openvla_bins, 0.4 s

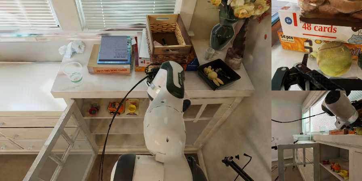R 123 -105 988, -20 -49 85, 98 -17 13, 87. Camera 1143, 0 -61 -79

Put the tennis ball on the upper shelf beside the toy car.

128 128 128 128 128 128 251
